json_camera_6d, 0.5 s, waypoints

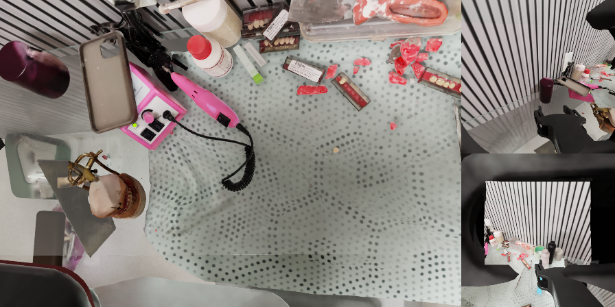R 374 -30 401, -6 -70 71, 89 -36 -27, 66. L -392 -25 789, 51 -67 54, 86 39 -32, 66. Camera 727, -32 -10 -94
{"right": {"position": [0.374, -0.030, 0.401], "rotation": [-0.448, -0.616, -0.648, 0.892, -0.359, -0.275], "gripper": 0.066}, "left": {"position": [-0.392, -0.025, 0.789], "rotation": [-0.007, -0.626, -0.779, 0.861, 0.393, -0.323], "gripper": 0.066}}

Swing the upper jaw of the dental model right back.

{"right": {"position": [0.374, -0.030, 0.401], "rotation": [-0.448, -0.616, -0.648, 0.892, -0.359, -0.275], "gripper": 0.066}, "left": {"position": [-0.357, 0.010, 0.782], "rotation": [-0.067, -0.591, -0.804, 0.852, 0.385, -0.355], "gripper": 0.066}}
